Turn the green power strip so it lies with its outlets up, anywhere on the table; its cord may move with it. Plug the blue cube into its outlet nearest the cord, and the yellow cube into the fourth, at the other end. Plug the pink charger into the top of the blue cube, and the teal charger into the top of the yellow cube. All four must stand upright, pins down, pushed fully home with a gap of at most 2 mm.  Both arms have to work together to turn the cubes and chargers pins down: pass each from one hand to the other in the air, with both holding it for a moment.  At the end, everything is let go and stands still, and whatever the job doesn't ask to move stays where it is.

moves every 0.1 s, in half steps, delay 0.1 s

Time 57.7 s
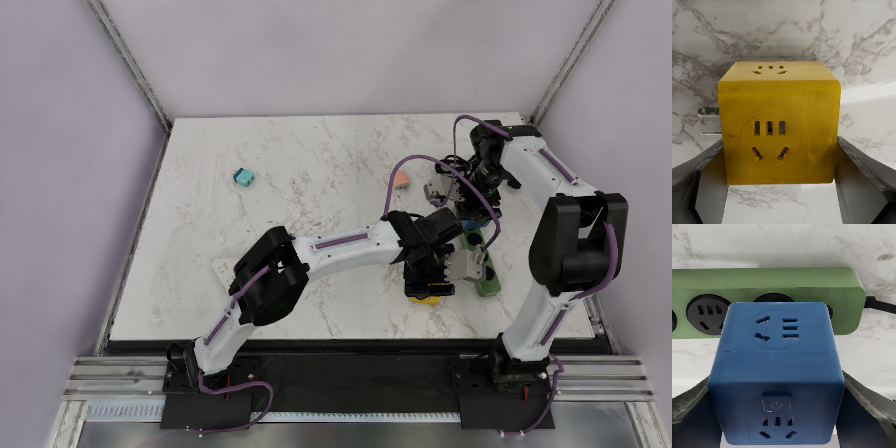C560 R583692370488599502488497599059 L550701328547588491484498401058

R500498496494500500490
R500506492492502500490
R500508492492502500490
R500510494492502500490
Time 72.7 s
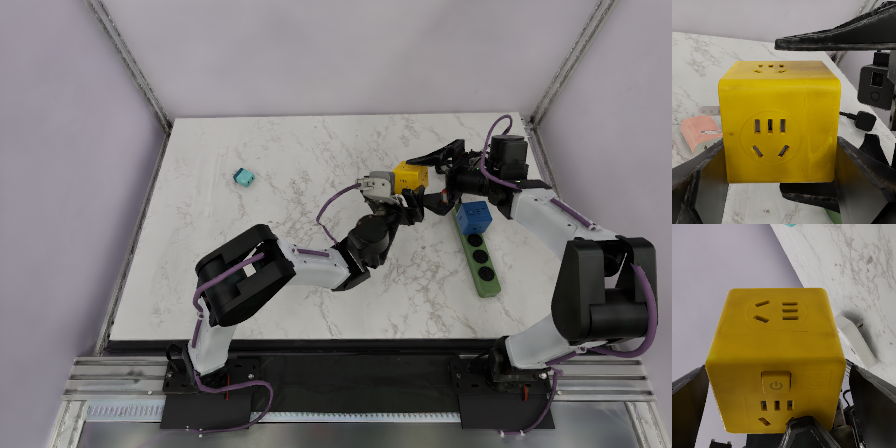C560 R542666377425542551515586451085 L539665374538489592584462461058

R499500510
R500494508
R500490506
R500490504
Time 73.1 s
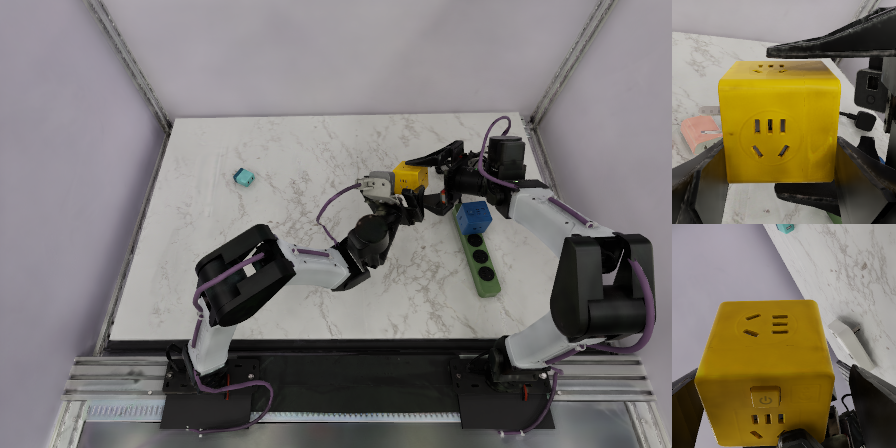C560 R542668377426543551515586451085 L539665374538489592584462461058

R500492504
R500496500
hold
hold
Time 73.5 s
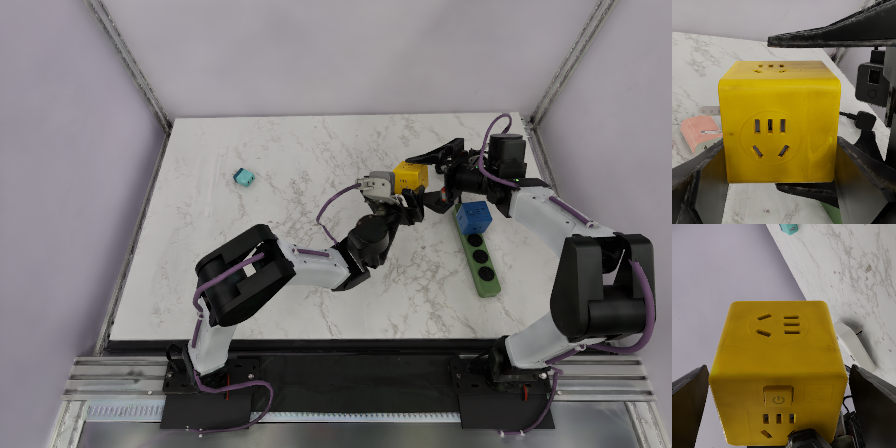C560 R542667378426542552515586452085 L539665374538489592584462461058

hold
R500500498500500500460
R500500498500500500460
R500500498500500500460
R500500500500500502460
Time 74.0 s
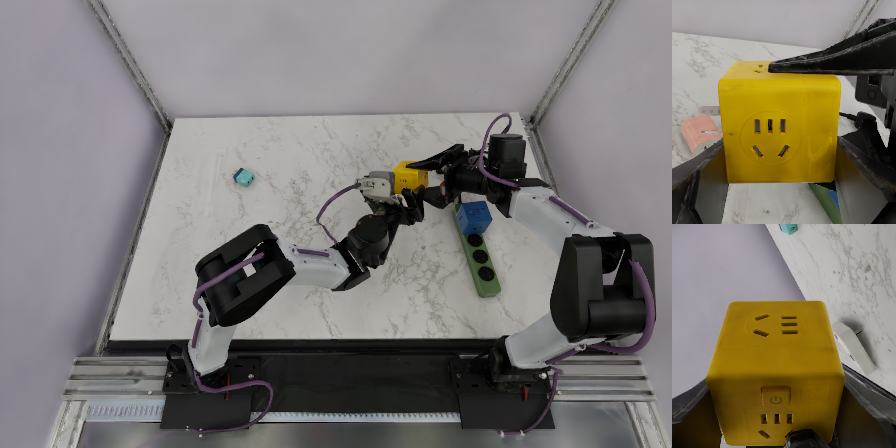C560 R542667378426543552516586452059 L539665374538489592584462461058

R500500500500500502460
R500500500500500502460
hold
hold
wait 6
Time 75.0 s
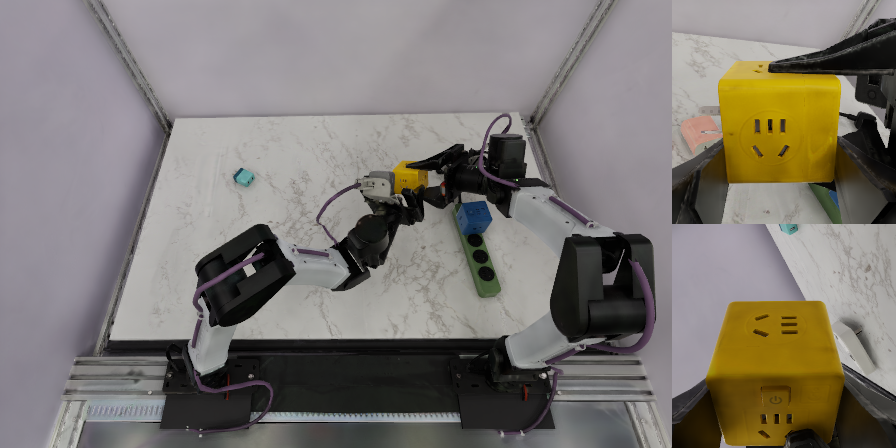C560 R542667378426543552516586452059 L539665374538489592584462461058

hold
hold
hold
L498498496500500498528
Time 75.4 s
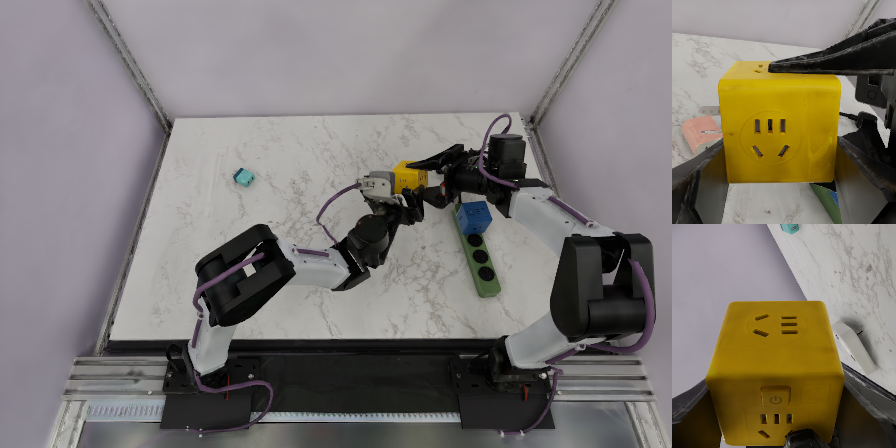C560 R542667378426542552515586452059 L539665374538489592584463461058

L496498494500500496528
R498500496 L484504469500498498526
R498504492498498498490 L471510446498496500500
R503512482500488492490 L448532435490492503500
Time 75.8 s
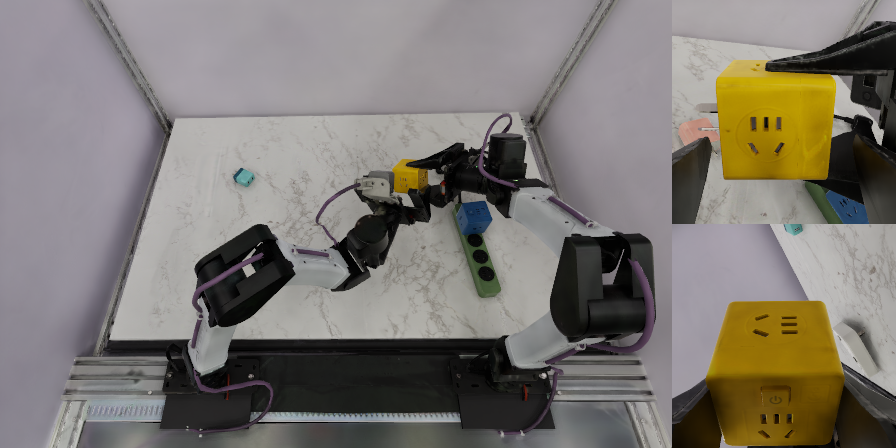C560 R542666379426541553514587453059 L539664371539488591583461460085

R506516472505480488490 L429548440482484507500
R506514472505480490490 L436548468484484507500
R510512469507474486490 L424554498475476509500
R520506471513470485490 L415566519469472514500
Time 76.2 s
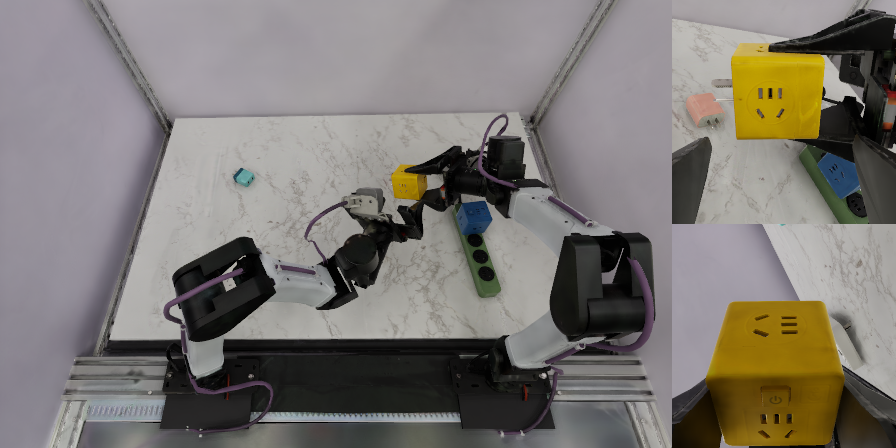C560 R542669375423543548521587456059 L533663363536490593582457463085

R524504473513470485490 L411578523465472518500
R526500471517466483490 L396580532463468520500
R524500463517462483490 L392586534459466520500
R522500461515462485490 L396590530459468522500
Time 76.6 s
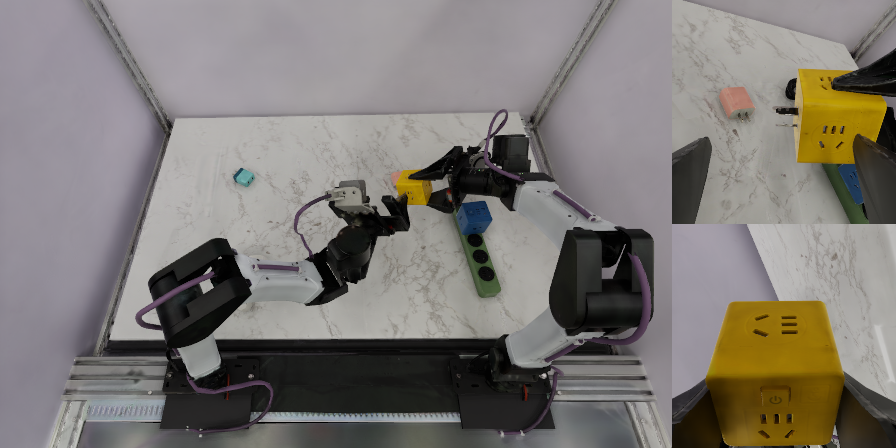C560 R545670374421545542531588464059 L524664366528500596585453475085

R524500459515460485490 L392592530457468524500
R524502457515460483490 L388590528457466524500
R524500457513462485490 L394584526459468522500
R525498453513460485490 L392574526459466520500
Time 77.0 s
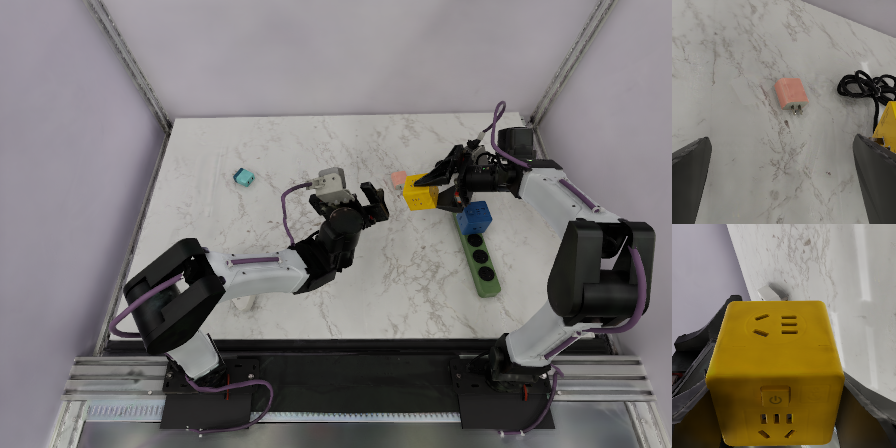C560 R548671371420549533545587480059 L510671372514518597589454496085

R525498451513458487490 L392564528461466518500
R523496453511460489490 L400556524463468516500
R523496451511460489490 L397556522463468516495
R525494449511460489490 L397558520459468516495
